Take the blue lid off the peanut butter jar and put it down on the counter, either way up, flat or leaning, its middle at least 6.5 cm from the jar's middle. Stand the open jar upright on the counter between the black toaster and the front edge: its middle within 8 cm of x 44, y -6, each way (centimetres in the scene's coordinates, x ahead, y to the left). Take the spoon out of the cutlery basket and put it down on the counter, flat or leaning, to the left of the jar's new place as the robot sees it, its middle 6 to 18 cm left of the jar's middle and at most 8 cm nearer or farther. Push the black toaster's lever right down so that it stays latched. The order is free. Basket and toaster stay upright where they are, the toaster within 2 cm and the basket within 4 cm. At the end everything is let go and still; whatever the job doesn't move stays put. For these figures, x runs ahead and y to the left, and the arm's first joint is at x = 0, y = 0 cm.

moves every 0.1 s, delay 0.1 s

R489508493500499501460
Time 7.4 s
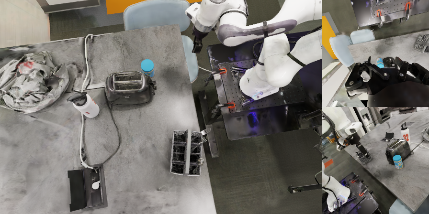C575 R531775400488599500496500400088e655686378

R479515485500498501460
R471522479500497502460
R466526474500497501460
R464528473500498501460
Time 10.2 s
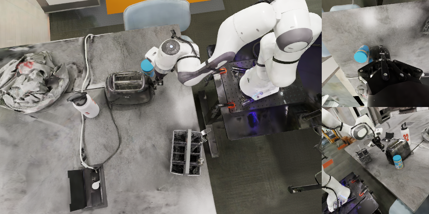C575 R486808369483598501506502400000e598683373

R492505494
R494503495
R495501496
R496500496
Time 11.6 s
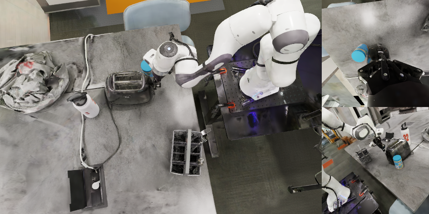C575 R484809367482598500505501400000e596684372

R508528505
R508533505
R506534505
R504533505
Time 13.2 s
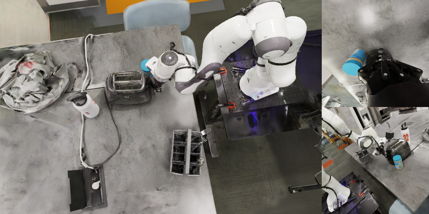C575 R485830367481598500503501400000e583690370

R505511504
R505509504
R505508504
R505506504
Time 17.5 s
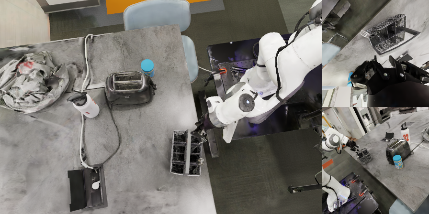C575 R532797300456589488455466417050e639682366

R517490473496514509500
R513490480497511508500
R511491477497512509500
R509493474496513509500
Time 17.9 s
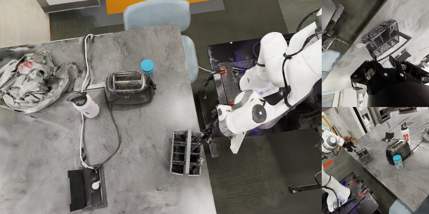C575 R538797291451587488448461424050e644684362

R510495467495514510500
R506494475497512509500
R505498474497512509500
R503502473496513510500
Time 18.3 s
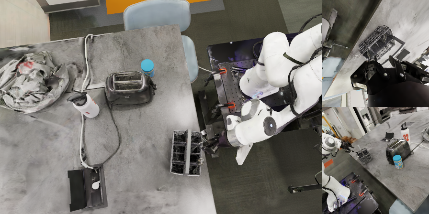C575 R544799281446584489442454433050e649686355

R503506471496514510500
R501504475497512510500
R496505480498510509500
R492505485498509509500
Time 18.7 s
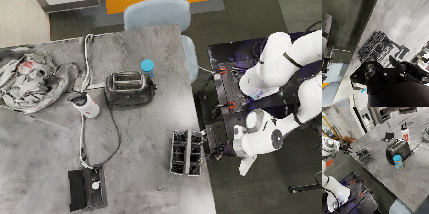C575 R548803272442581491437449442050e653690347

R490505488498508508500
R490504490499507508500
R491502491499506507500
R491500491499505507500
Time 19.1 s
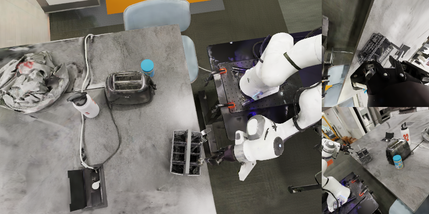C575 R548807269439579494435446446050e655694340

R492499491499505507500
R492500492499505506500
R492500492499504506500
R491499493499504506500
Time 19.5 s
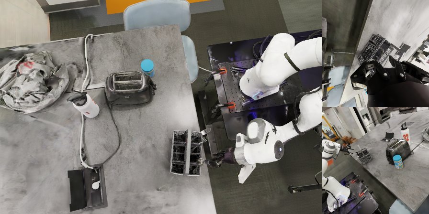C575 R548809267438578494434445449050e656696338

R491497495499503506500
R491495496499503506500
R492494497500502505500
R492494497500502505500
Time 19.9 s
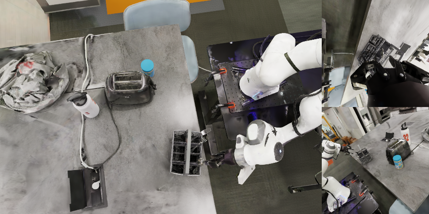C575 R548810266437578495434444450050e656698336

R492494497500502505500
R493495498500502505500
R495497499500501504500
R497498500
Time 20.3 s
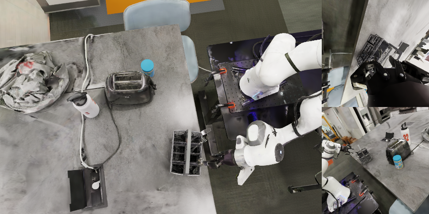C575 R546809265435576495435441451050e658699334

hold
hold
hold
hold
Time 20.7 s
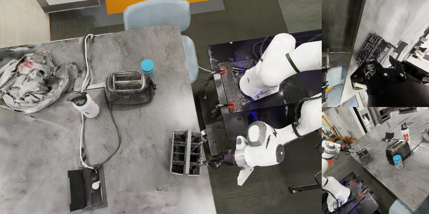C575 R546809265433574496437440451050e660701333

hold
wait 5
R496507499
R490514497
R486518496
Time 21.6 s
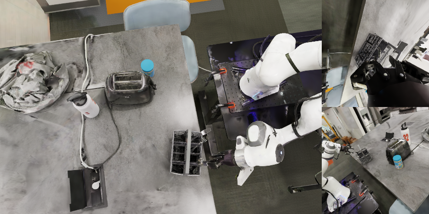C575 R545809265433574495436440452050e659701333

R485519495501501499500
R486516495
R491510495
R493508495
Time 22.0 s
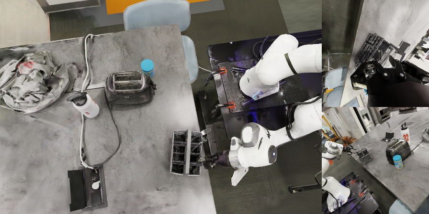C575 R541814265434575496435441453050e655702328

R495507495
R494508495
R493509496
R492509496
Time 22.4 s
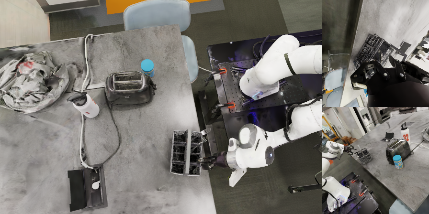C575 R540816264435576496434441453050e652703326

R492508497
R493505497
R495503497501500503500
R496502497501499503500
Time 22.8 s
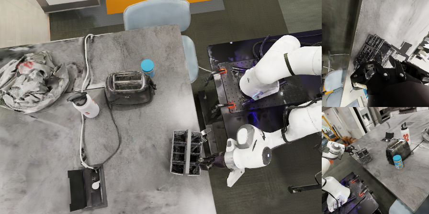C575 R538818263436577496433442453050e651703324

R497502497502499503500
R497502498502499503500
R497501498502500503500
R497501499
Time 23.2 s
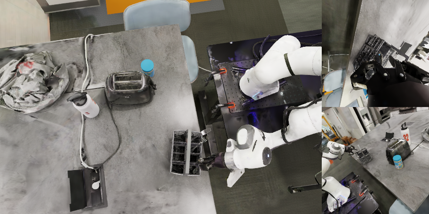C575 R538818263435576496434441453050e651704323

R497500499
hold
hold
hold
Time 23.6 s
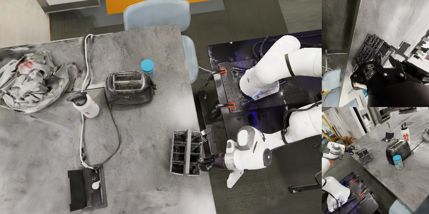C575 R538819263433575497436440452050e653706322

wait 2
R502500501
R502501501
R502501501
R502500501
R502500500
R502500500
R502500500
R502500500499500499460
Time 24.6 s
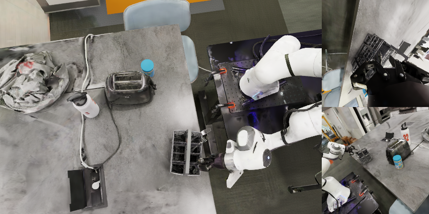C575 R537819263433574497436440452050e653706322

R502500500499500499460
R501500501500499499460
R501500501500499499463
R500501502500499500473
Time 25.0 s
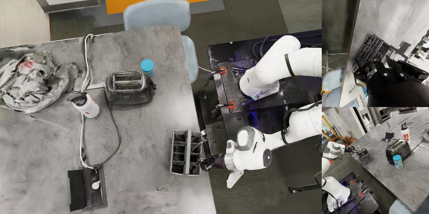C575 R538819262434575497435440453022e652706322

R500501502500499500483
R499501502501499500493
R501502502501499500495
R501501501501499500495
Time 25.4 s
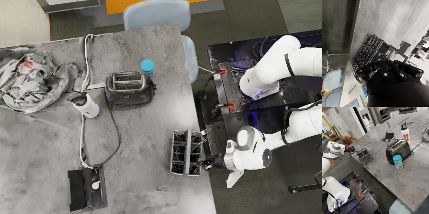C575 R537818262434575497435440453005e652705322

R501501501501499500495
R501501501
R501501501
R501501502
R501501502
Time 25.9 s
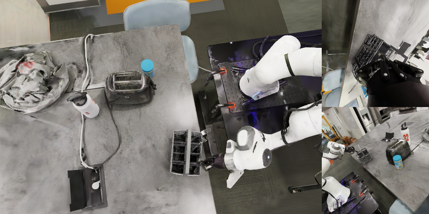C575 R537818262434575497435441452005e652705322

R501485502
R501468502
R501452501
R502442498
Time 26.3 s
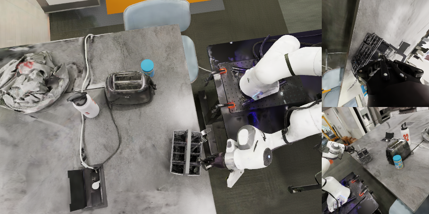C575 R537817263434575497436441451005e653705323

R503440498
R503440498
R502440498
R501439497
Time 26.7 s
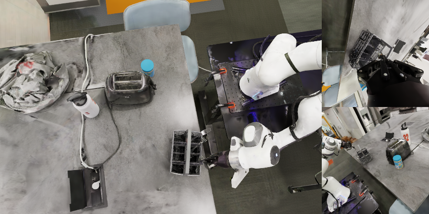C575 R537800263434575497436441451005e655698333

R500454496
R500470496
R499483497
R498488498
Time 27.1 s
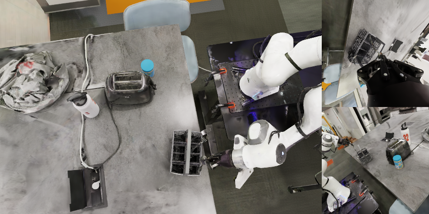C575 R538788263435576496435442451005e656695341

R498488498
R498488498
R498488498
R498491498
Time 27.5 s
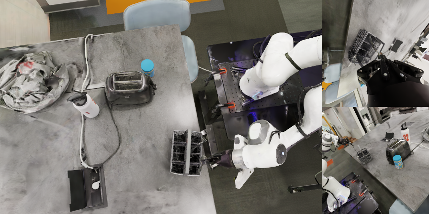C575 R538788263435576496435442451005e656694341

R499494499
R499497500
hold
hold
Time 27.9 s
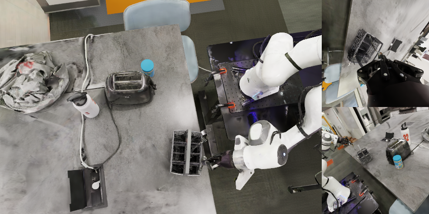C575 R538785262435576496435441452005e657694342

hold
hold
hold
hold
hold
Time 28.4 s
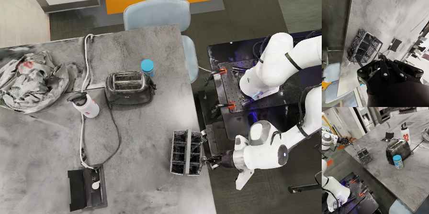C575 R538785262434575497435441452005e657694342

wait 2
R497490520496501494495
R494478539493500487495
R494476549491499483495
R498487548491498479495
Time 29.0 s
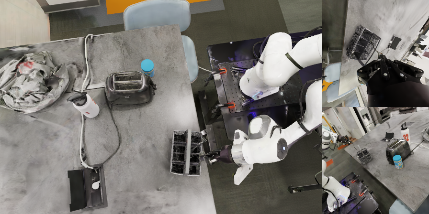C575 R535778269435576496433441456005e657692347

R501498544492497479495
R503506530494496483495
R502506530494496484495
R501505533494497484495
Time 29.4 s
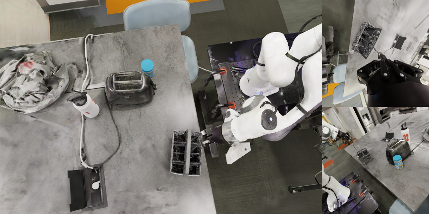C575 R532772282447584490424448460005e654687361

R499503539493497483495
R499504531494497486495
R498506533493497486495
R499508535493497485495
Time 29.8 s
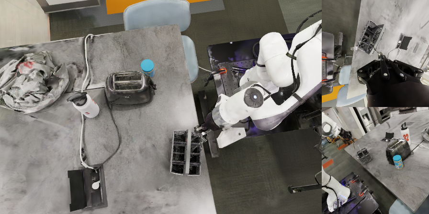C575 R530770294461590483417457463005e651685369

R498509540492497483495
R498509532494497487495
R497512531493497487495
R496516530493497486495
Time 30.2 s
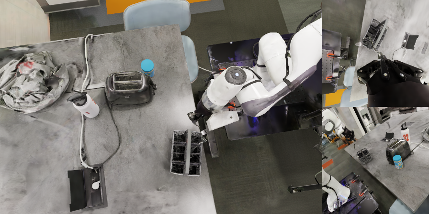C575 R527770307473594477412466466005e648684373

R494519534491497484495
R493518526492497486495
R490523524492497486495
R488528522493497486495
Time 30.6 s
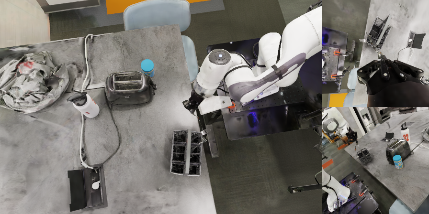C575 R526773318484594471409475467005e645683376

R486533526492498485495
R487529521493498487495
R486534520494498488495
R486538518494498488495
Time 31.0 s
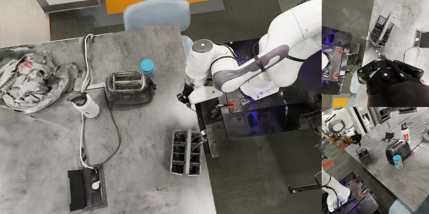C575 R523780326495594465407484468005e636681376

R486544518493498488495
R488538514494499489495
R488542513494499490495
R488544511494499490495
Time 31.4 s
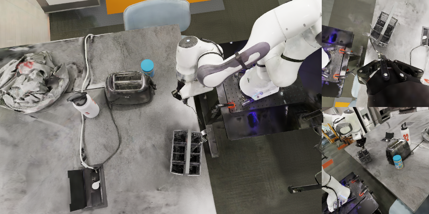C575 R520788332503592462406490468005e626680375

R489549511494498490495
R490542509495499491495
R491545508495499492495
R491548506494499492495
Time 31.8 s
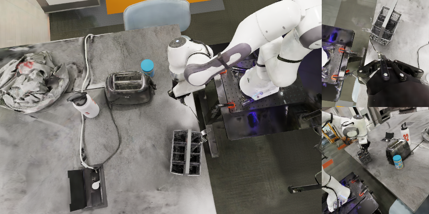C575 R518800336511590458405497468005e613680373

R492552507494499492495
R493546506495499493495
R493548505495499493495
R493551504495500493495
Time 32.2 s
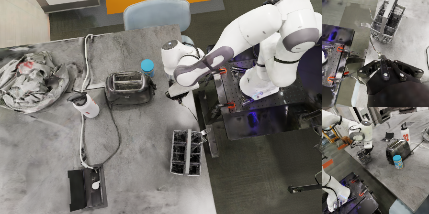C575 R516812338517588455405502468005e601683372

R493555503495500493495
R494548503496500494495
R495550503496500494495
R495552502495500495495
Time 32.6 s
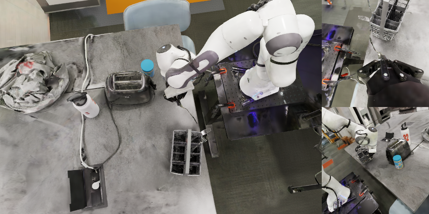C575 R516822339522586453406506467005e590686370

R496553502495500495495
R497553502496501495495
R497550501497501496495
R497545500497501497495
